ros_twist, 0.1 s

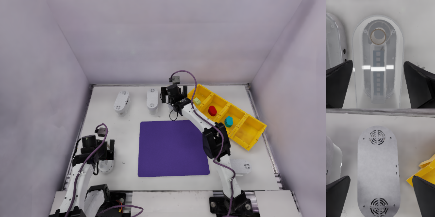R 579 -21 115, 85 8 -53, 10 -100 1, 94. L 220 340 73, 57 0 -82, 0 -100 0, 78. Camera -83 6 989, 55 3 -84, 4 -100 -1

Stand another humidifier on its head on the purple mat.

right_twist: {linear: {x: 0.009, y: -0.004, z: -0.004}, angular: {x: 0.00, y: 0.00, z: 0.00}}
right_gripper: {position: 0.095}
left_twist: {linear: {x: -0.002, y: 0.001, z: 0.092}, angular: {x: 0.00, y: 0.00, z: 0.00}}
left_gripper: {position: 0.080}
